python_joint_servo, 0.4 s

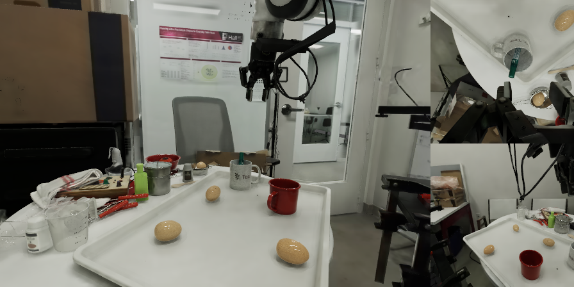R joints -7 10 -15 -127 -10 148 35, 551 -243 334, 15 -18 -97, 75 66 -1, 48. Camera 349 492 326, 42 -89 -18, -90 -43 1
arm.servo_j([-0.124, 0.167, -0.269, -2.211, -0.181, 2.590, 0.602])
arm.gripper.move(0.048)

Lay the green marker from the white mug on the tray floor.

arm.servo_j([0.029, 0.626, -0.470, -1.990, -0.365, 2.843, 1.210])
